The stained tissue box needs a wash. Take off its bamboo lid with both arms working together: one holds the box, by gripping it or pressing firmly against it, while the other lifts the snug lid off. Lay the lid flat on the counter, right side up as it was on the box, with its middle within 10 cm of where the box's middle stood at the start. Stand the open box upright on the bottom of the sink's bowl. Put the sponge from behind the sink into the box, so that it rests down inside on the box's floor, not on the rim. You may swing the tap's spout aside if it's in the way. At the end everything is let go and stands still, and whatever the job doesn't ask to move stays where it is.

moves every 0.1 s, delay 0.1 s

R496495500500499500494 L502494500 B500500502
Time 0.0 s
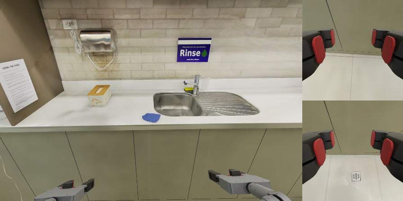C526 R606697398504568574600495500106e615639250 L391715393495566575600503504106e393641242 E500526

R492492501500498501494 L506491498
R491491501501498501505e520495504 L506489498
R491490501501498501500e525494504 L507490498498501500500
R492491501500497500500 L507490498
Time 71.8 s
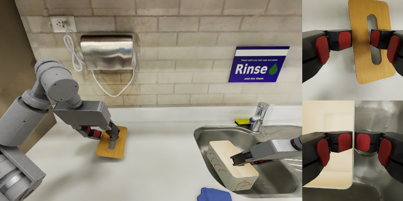C527 R608655380482586548598512514002e651607283 L435627396503589545599502489019e398580317 E500526

R500507499
R500506500
R500505500501500499499e506497494
R500505500e507495494
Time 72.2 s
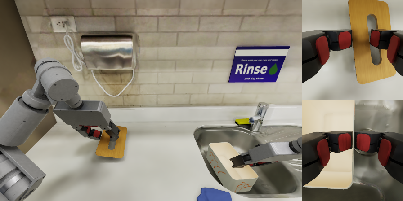C527 R608658380483586548598511514002e652608281 L435627396503589545599502489019e398580317 E500526

R501505499
R501504500
R500504500
R500503500
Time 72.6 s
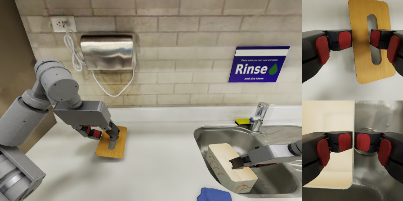C527 R608660380484586549598511514002e654607279 L435627396503589545599502489019e398580317 E500526

R501503499500500499499e504495499
R501504499e505494498
R501504500
R500503500
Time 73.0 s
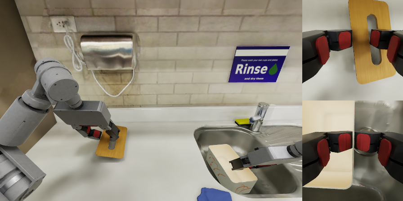C527 R608662380485586549599510514002e655606278 L435627396503589545599502489019e398580317 E500526

R500503500
R500504500500500499500
R501504500
Re504494499
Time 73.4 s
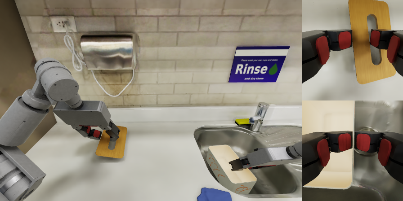C527 R609663380485586549599509514002e655607277 L435627396503589545599502489019e398580317 E500526

Re504494500
hold
hold
hold
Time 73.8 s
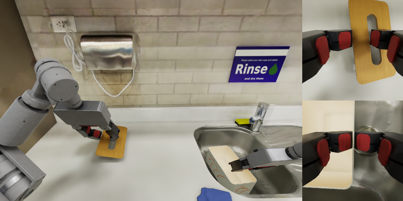C527 R608664380485586549599509514002e656606277 L435627396503589545599502489019e398580317 E500526

R501502500 L500502500
R503504500 L500505500
R503504500 L500506500
R503505500 L500504500
R502503501 L500503500
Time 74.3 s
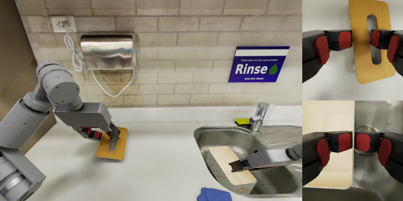C527 R609665380485586549599509514002e656606275 L435629396503589545599502489019e398582317 E500526

R503503501e504493499 L500503500500500501500
R503503500e505492499 L500503500
R503503500499500499500 L500503500
R502503500 L500503500
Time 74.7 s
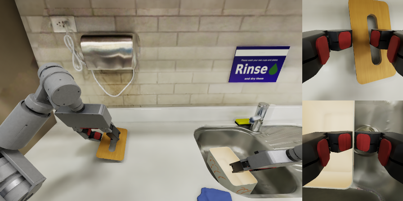C527 R611667380486586549599509514002e658605274 L435631396502589545599503489019e398582317 E500526

R501502500 L500503500
R502502501 L500503500
R502503501e505494496 L500503500
R501503500e506494495 L500503500
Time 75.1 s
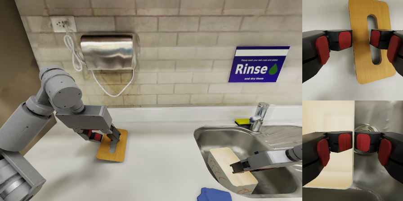C527 R611668380486586548599508514002e658605274 L435632396502589545599503489019e398584317 E500526

R501503499 L500503500
R501502500 L500502500
R500503500 L500502500
R500503500 L500503500
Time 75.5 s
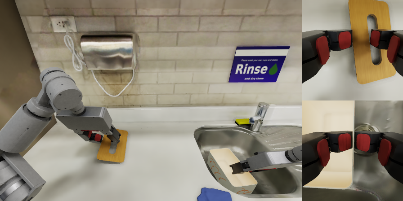C527 R611669380486586548599508514002e659604273 L435633396502589545599503489019e398585316 E500526

R500502500 L500503500
hold
Re504495498
Re504495498
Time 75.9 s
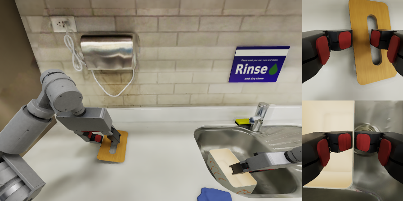C527 R611670380486586548599508514002e659604273 L435634396502589545599503490019e398585316 E500526

hold
hold
hold
hold
R500500500500500500540 L500500500500501500540
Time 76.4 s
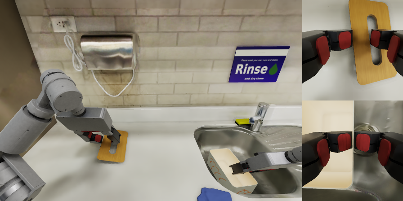C527 R612670380486586548599508514002e660603273 L435634396502589545599503490019e398585316 E500526

R500500500500500500540 L500499500500501500540
R500500500500500500540 L501499500500500500529
R500500500500500500507 L500500500500500500507
R500500500500500500511
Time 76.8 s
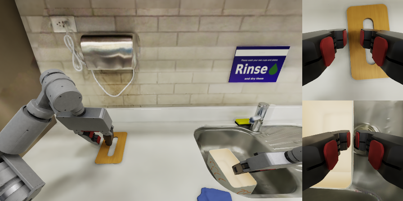C527 R612670380486586548599508513046e660603273 L435634396502589546599503489049e397585316 E500526

L500499500500500500514
hold
hold
L500500500500500500506
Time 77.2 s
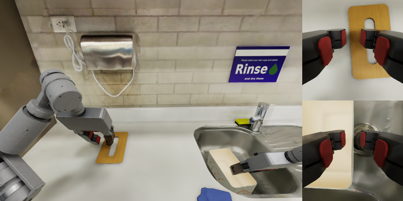C527 R612670380486586548599508513048e660603273 L435634396502589546599503489046e397585316 E500526

R500500500500500500505 L500500500500500500512
R500500500500500500506
hold
L500500500500500500512
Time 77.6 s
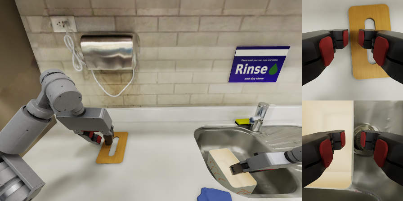C527 R611670380486586548599508514049e660603273 L435634396502589546599503489048e397585316 E500526

R500500500500500500506 L500500500500500500505
R500500500500500500506
L500500500500500500507
L500500500500500500514
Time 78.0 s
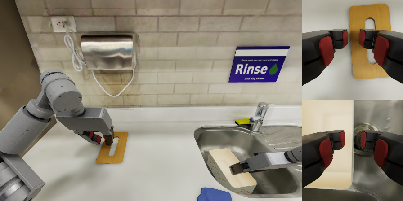C527 R611670380486586548599508514052e660603273 L435634396502589546599503489050e397585316 E500526

hold
R500499500500500500506
R500499500500500500505 L500499500500500500508
L500499500500500500510
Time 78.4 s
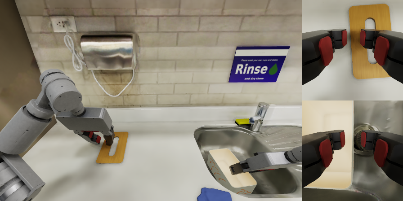C527 R611670380486586548599508514053e660603273 L435634396502589546599503489053e397585316 E500526

hold
R500500500500500500505
R500500500500500500507 L500500500500500500512
L500500500500500500507
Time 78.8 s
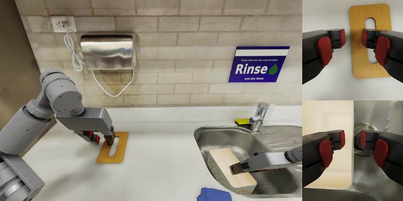C527 R611670380486586548599509514054e660603273 L435634396502589546599503489058e397585316 E500526

hold
L500499500500500500506
R500499500500500500508 L500499500500500500514
hold
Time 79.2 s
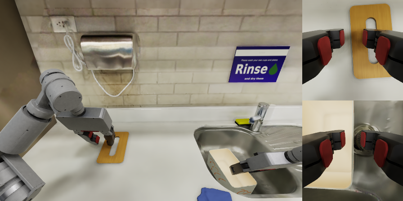C527 R611670380486586548599509514054e660603273 L435634396502589546599503489060e397585316 E500526

hold
L500500500500500500509
R500500500500500500507 L500500500500500500509
R500500500500500500507
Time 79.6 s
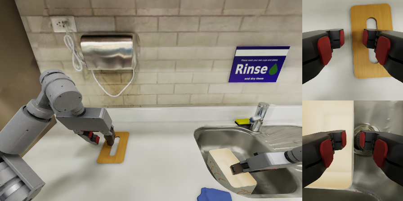C527 R611670380486586548599509514051e660603273 L435634396502589546599503489057e397585316 E500526

hold
L500500500500500500512
R500500500500499500506 L500500500500500500505
R500500500500499500507
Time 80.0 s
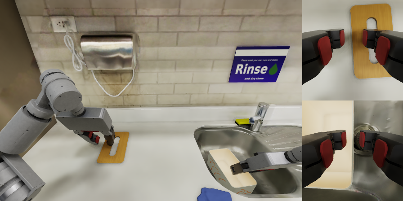C527 R611670380486586548599508514051e660603273 L435634396502589546599503489052e397585316 E500526

L500499500500500500510
L500500500500500500510
hold
R500499500500500500508
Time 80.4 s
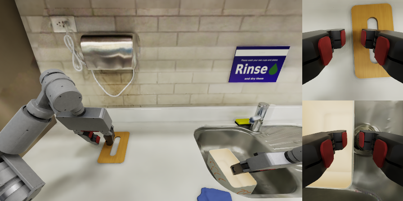C527 R611670380486586548599508514049e660603273 L435634396502589546599503489046e397585316 E500526

L500499500500500500511
hold
R500500500500500500505
R500500500500500500507 L500500500500500500506
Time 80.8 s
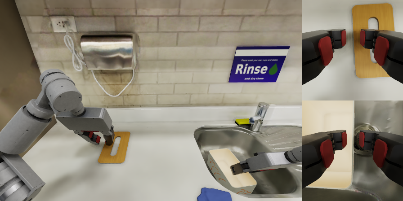C527 R611670380486586548599508514050e660603273 L435634396502589546599503489046e397585316 E500526

L500500500500500500513
R501494499 L500495500
R501488498 L500490500
R501486497500500500507 L500489500500500500510
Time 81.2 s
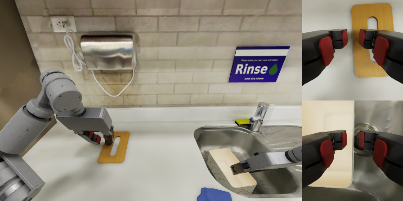C527 R611669380486586548599509514049e660602273 L435633396502589545599503489047e397585316 E500526

R501486497 L501490500500500500509
R501486498 L500490500
R500486499 L500490500
R500486499500500500506 L500490500500500500514
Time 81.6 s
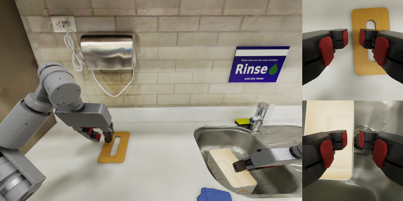C527 R612663379486586548599508514046e661600274 L435629396502589545599503489051e398581317 E500526

R501486499500500500506e503491503 L500490500
R501491499e503493501 L500494500
R500492503501502500500 L500496501501500500524
R499489505502503499500 L500495501502499500523
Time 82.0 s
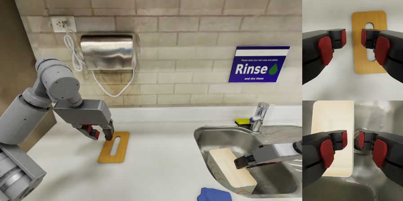C527 R612658379486586549599508514047e661597276 L435626396502589546599503489060e399579318 E500526

R500487506503502499500 L500494500502499500500
R499487507503502499495 L500494500502499500510
R499487507502503499500 L500495500503499500500
R499487507503502499507 L500495501
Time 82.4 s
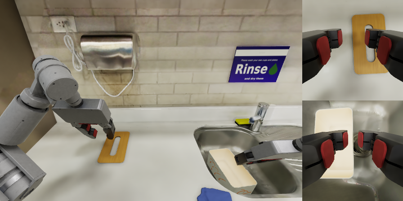C527 R612653381489585552599507510043e660597278 L435623396502587548599504490064e399579318 E500526

R500492504e493507506 L500497501501500500510
R501493505502503499490e491510507 L500497500502500500523
R501491508503504499494 L500495500503499500510
R501490509504504499512 L500494500503499500500
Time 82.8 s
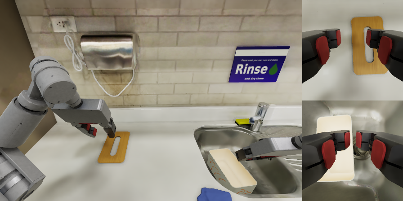C527 R612649384492583556600505506035e658599281 L436622396502586551599504490074e399580317 E500526

R501490509504505499500 L500494501503499500509
R501490509504505499500e490506509 L500494501503499499507
R502491510505505498490e488510508 L500494501503499499511
R504492511506506498500 L499493501504499500519
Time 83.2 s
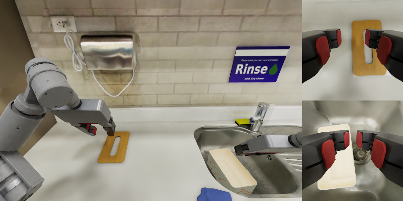C527 R613644388498579561600503500021e655600283 L436619397502583555600504492084e399581317 E500526

R504492511506507498515 L499492500504499500500
R504492511505507498500 L500492500504499500506e495499500
R504493511506507498486 L500493501504499500521e495499501
R504493511506508498495e485513507 L500493501504499500511
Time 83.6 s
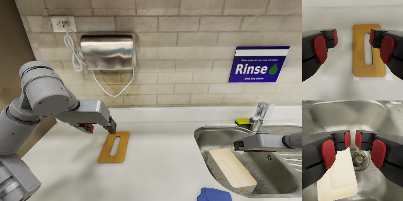C527 R615641393506573568599501489016e651603286 L435616397500580560600504494102e398582317 E500526

R504493512506508498506e482514508 L500492501504499500500
R503494511506507499508 L500493501503499500500
R505494511506507499496 L499496501
R505494511506507498500
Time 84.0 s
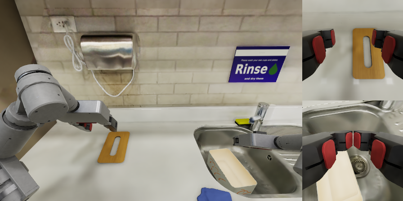C527 R616638398516567573598501478006e645607288 L436613397500577564600505495106e397583317 E500526

R505493512506507498500
R505495511506507498505e484510505
R505495511506506497500e484512503
R505494511506506497500
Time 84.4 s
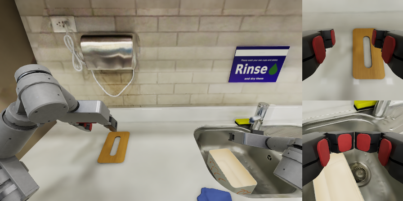C527 R619636402525560576595500468004e640610290 L436613397499577564600505495106e397583317 E500526

R505495511506506497496
R505495511506505498500
R505496510505505498500
R504497509505504497500
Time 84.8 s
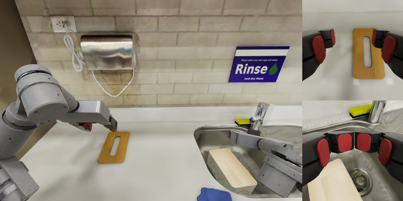C527 R621634407534552578592500460002e636613291 L436613397499577564600505495106e397583317 E500526

R503497508505503498500
R504497507504503498500
R503497506503503498500e490506501
R503498505503503499500e490506501
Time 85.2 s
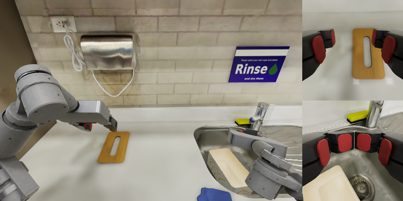C527 R623633410540546579589500455002e633614292 L436613397499577564600505495106e397583317 E500526

R501499504502502499500
R502498504502502499500
R501498504502502499500
R502499504502502499500
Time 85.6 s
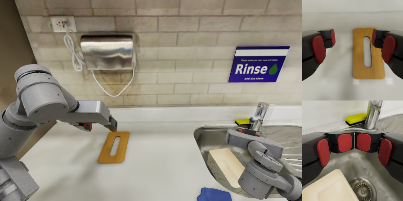C527 R624633412543543579588500452002e630615292 L436613397499577564600505495106e397583317 E500526

R502499504502501499500
R501498504502501499500
R501499503502502499500
R501499503
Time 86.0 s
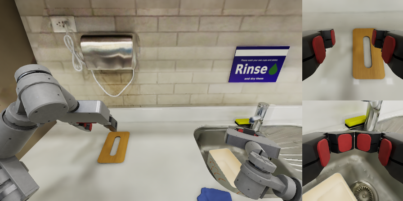C527 R625633414546540580587500450002e629616293 L436613397499577564600505495106e397583317 E500526

R502498503502501499500
R502498503502502499500
R501499504502502499500
R501499504
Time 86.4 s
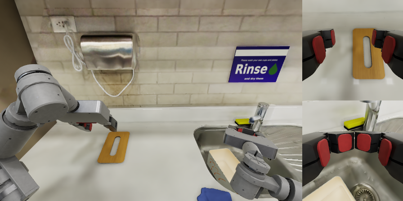C527 R626632415548537579585500448002e628616293 L436613397499577564600505495106e397583317 E500526

R502499503502501499500
R501499503502502499500
R500499502
hold
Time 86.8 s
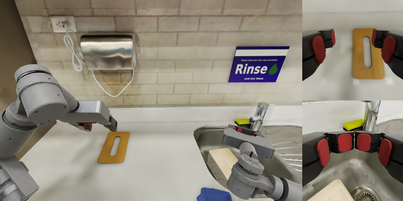C527 R626632416550535579584500446002e626616294 L436613397499577564600505495106e397583317 E500526

hold
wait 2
R502498506501501500514
R504497511502502499506
R504497513503503498505
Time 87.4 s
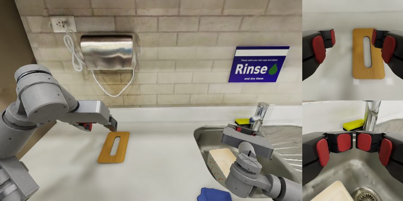C527 R627632418552534579583501445003e625616294 L436613397499577564600505495106e397583317 E500526

R503497513503503499500
R502497510
R502497511502502499506
R503498513502503498506
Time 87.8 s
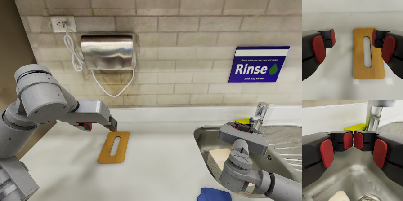C527 R628631423555530578581501442003e622615297 L436613397499577564600505495106e397583317 E500526

R503497513502503499505
R503496513503503499505
R502498510502502499506
R502498510502502499507
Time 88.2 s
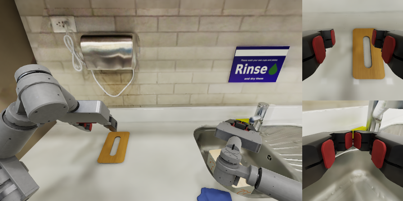C527 R630630428559527576579502438004e617613300 L436613397499577564600505495106e397583317 E500526

R504497512503503499506
R505498513503503499500
R504497513502503498500
R503498509501502499507
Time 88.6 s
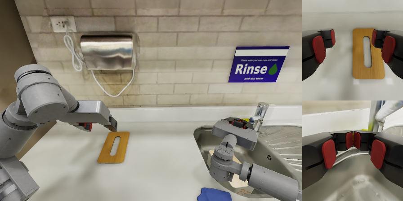C527 R632629433563523574576503435007e613612302 L436613397499577564600505495106e397583317 E500526

R503499508501500500507
R507499510500500500507
R508499511500500500506
R505499507e497501499
